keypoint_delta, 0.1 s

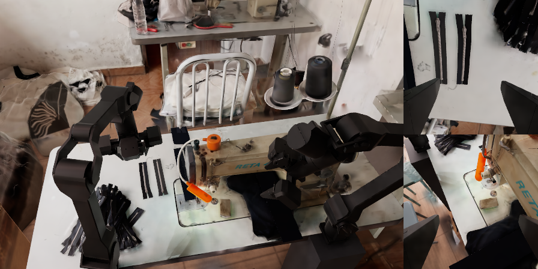R 162 645 496, -62 77 16, 25 0 97, 85. L -212 755 681, 2 100 7, -97 3 -24, 66. Camera 895, 0 70 71, 100 0 0

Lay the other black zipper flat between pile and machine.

R500500500499501496501501504 L491465487482502504520498514
